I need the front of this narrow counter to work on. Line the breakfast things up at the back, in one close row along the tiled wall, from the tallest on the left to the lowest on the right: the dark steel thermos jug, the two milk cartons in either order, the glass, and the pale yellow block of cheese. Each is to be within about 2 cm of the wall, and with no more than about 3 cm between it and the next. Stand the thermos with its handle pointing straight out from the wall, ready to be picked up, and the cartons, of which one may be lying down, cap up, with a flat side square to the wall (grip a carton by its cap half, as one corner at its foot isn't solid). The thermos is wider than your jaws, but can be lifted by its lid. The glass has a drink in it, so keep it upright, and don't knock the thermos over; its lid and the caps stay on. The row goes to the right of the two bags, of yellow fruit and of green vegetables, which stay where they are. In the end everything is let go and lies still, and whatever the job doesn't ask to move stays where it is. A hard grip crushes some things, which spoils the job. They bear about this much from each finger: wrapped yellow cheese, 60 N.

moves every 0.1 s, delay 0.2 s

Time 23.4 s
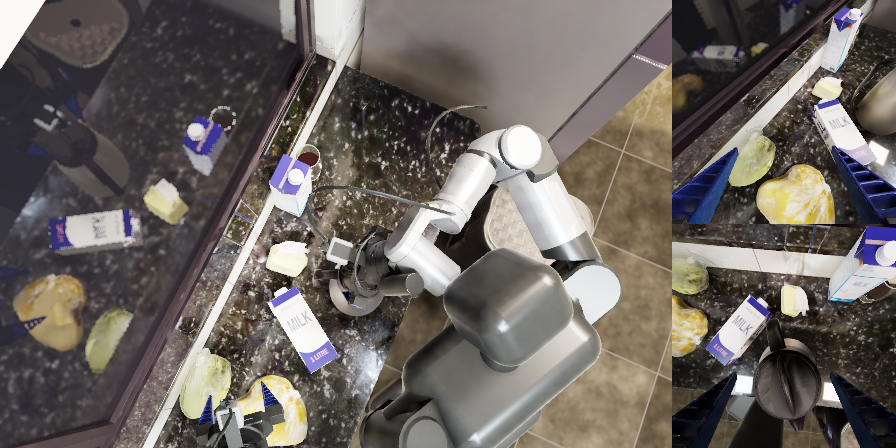C576 R508815302458590511531502595103e573755345 L448815241477559577597503526103e518774153

R503501500
hold
hold
hold
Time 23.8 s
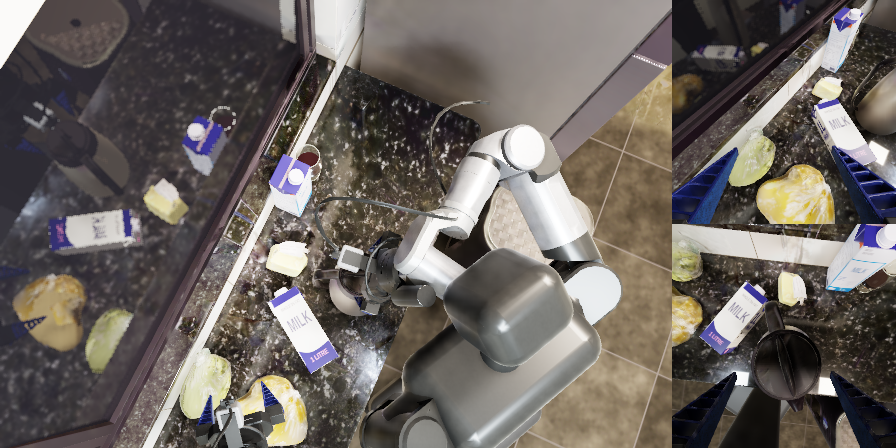C576 R511815301459590512530501595103e573753345 L448815241477559577597503526103e518774153

R500501501500498500500
R500503501500495500500
R501505501500491500500
R500506501500489500500
R500508501500487500500
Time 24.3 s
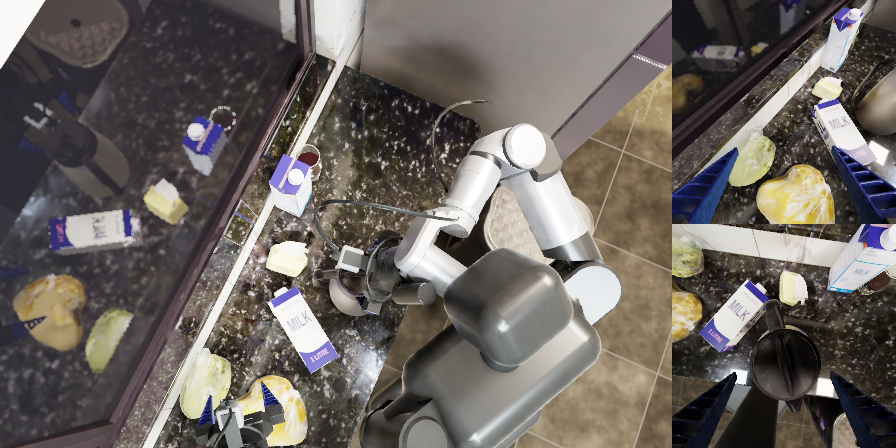C576 R511816301459591510523500597103e575755346 L448815241477559577597503526103e518774153

R500509501500484501500
R499510501500483501500
R499510500500484500500
R499508500499489500500
